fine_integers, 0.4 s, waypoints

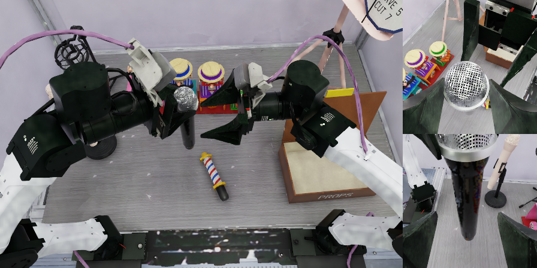R 187 18 390, -3 100 0, 100 3 8, 71. L 181 60 465, 52 -82 -23, -85 -52 -8, 49. Camera -167 13 957, 49 3 -87, -2 -100 -4
18706,1788,38997,-11485,-12826,-12411,7101,18096,6016,46455,18058,-10905,14954,4916

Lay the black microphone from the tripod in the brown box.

19138,4423,40396,-11128,-12700,-13251,7182,18094,6019,46447,18061,-10906,14951,742
